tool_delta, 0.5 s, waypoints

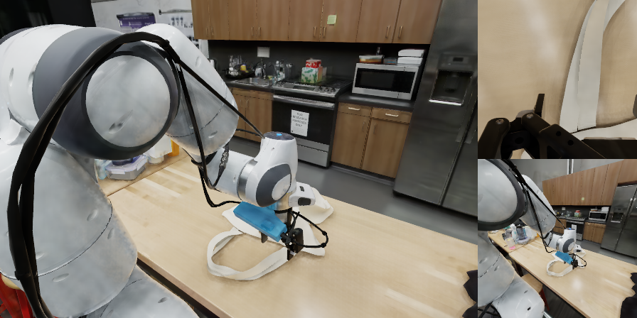R 82 568 574, 0 100 0, -69 0 73, 88. Camera 617, -2 44 90, 100 4 0

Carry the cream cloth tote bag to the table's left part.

R499498534500500500500
